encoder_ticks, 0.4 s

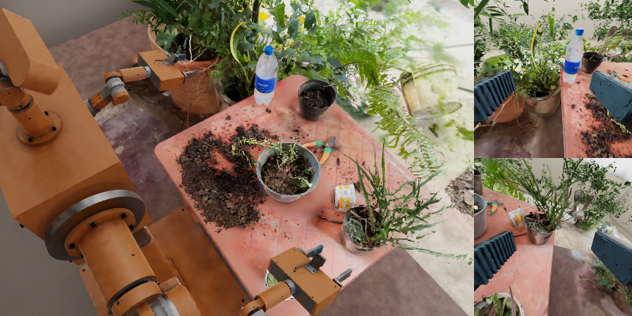R joints 79 -71 -81 -121 14 44 -12, 429 -410 239, 92 -5 -39, 7 -95 30, 88. L joints -70 -88 105 -138 22 50 -16, 473 399 282, 94 2 -34, 2 -100 -1, 88. Camera 67 -482 1189, 30 43 -85, 82 -57 0
2944,1235,1126,671,2203,2549,1917,88,1252,1050,3244,477,2296,2615,1863,88

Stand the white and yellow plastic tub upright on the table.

3213,1057,1131,939,2204,2648,1746,88,1252,1050,3244,477,2296,2615,1863,88
